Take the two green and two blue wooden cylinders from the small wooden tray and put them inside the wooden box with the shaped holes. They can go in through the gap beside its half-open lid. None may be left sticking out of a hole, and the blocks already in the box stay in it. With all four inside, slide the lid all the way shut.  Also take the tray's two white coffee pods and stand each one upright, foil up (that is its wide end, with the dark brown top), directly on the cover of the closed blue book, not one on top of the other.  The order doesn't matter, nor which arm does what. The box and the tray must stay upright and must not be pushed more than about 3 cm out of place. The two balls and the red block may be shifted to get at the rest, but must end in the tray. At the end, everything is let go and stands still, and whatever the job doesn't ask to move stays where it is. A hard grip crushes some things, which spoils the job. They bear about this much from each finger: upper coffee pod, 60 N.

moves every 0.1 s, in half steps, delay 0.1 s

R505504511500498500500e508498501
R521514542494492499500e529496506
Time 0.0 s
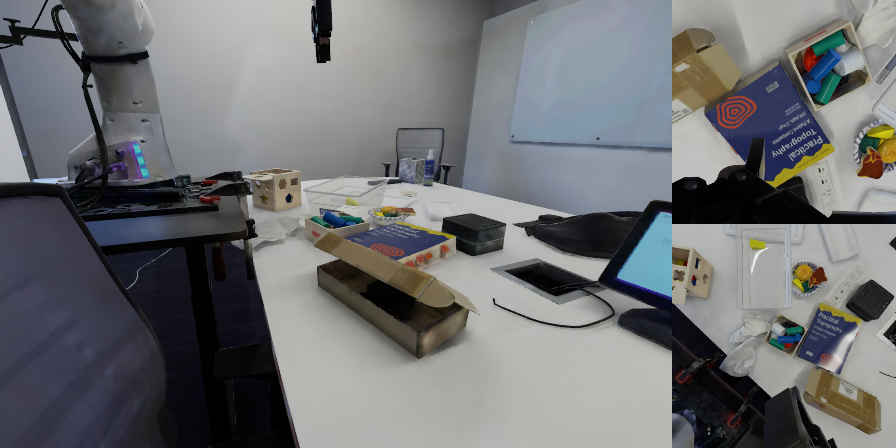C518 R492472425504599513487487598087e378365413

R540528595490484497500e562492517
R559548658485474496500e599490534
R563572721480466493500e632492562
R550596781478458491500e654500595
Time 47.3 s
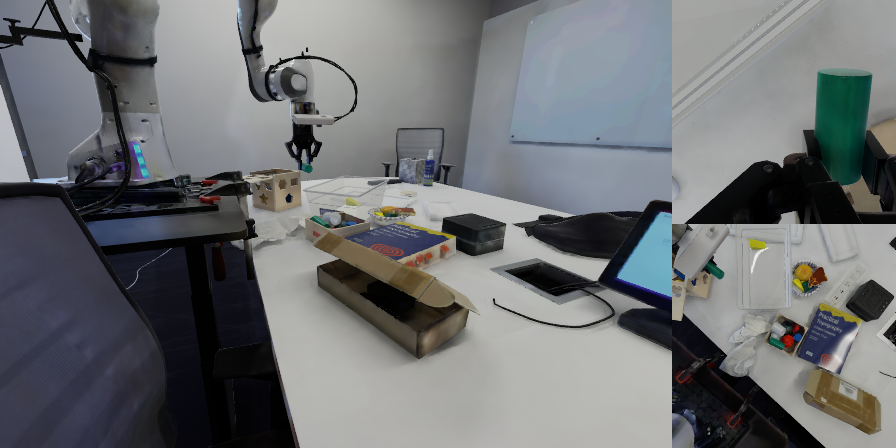C518 R468537531501600499409500458029e424386468

R410492573495538496490e448502538
R414492566495536496490e450502534
R420492556495532496490e452502530
R428494548498528497490e456502525
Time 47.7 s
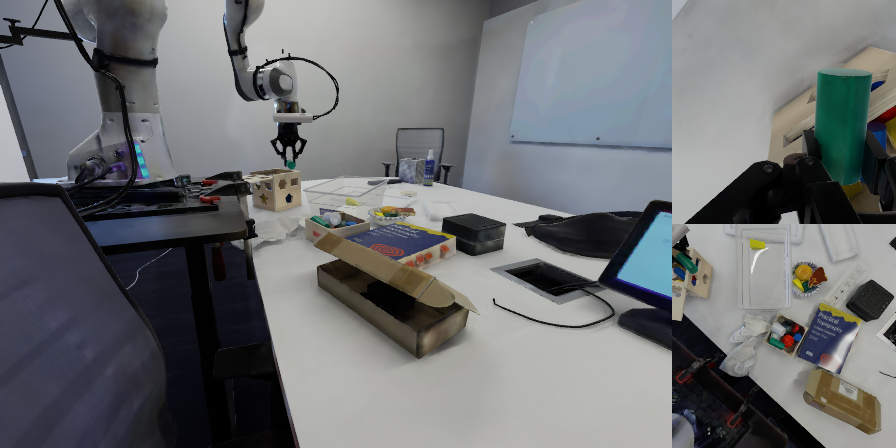C518 R453536543502600498403501474029e417386473

R437494539498526497490e461502521
R449496528496522498490e467502516
R463498520496518498490e475502513
R477498512496514498490e483502510
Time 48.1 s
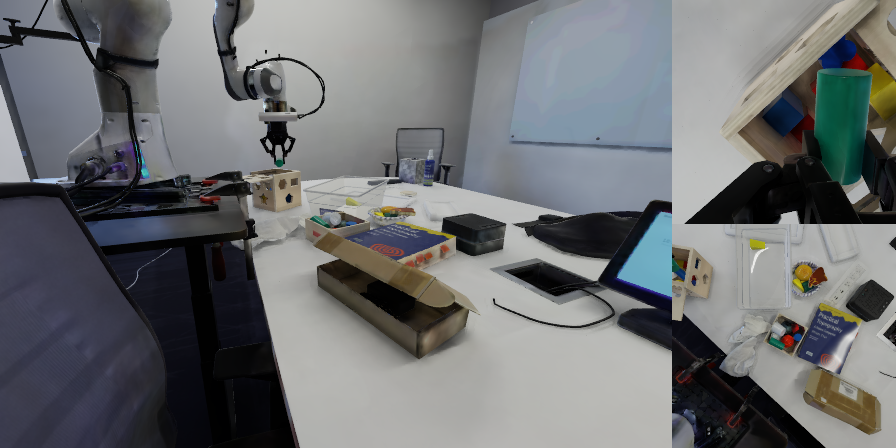C518 R442535550502600498401502484029e412386476

R488500504496510498490e488502507
R496500498496508498490
R500500497496506498490
R500500497496506498490
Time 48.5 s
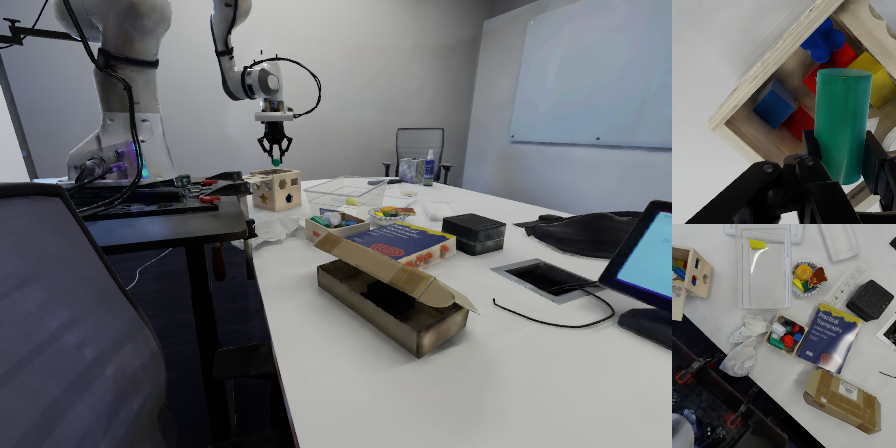C518 R440535551503600498401502487029e410386477

R498500497496504498490
R496500498
R496500498
hold
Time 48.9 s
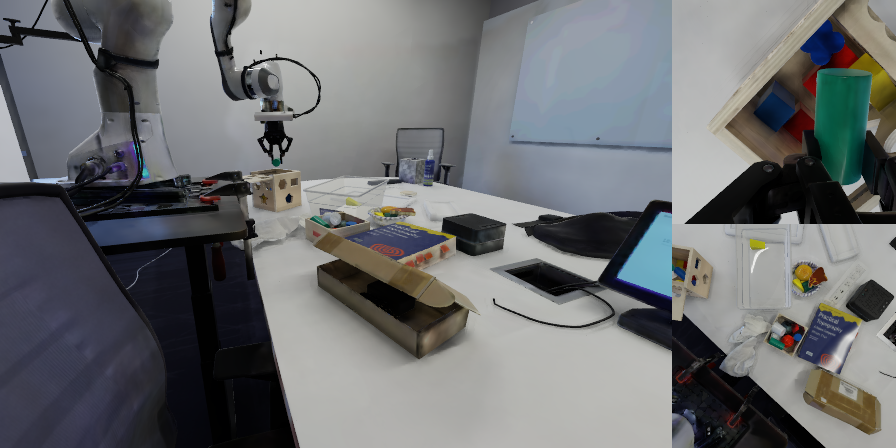C518 R440535551503600497401503489029e410386477

hold
hold
hold
hold
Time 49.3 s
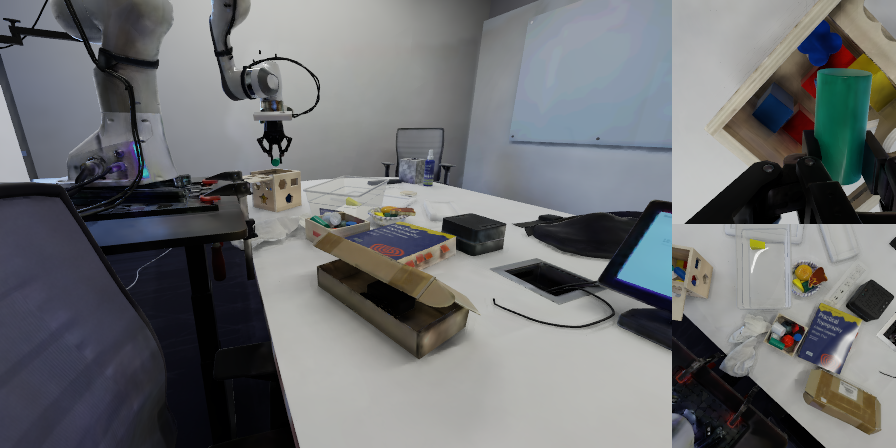C518 R440535551503600496401503489029e409387478

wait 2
R500520500
R501542502
R501560502501502502490
R502572506
R504578509
R505578511506502501490
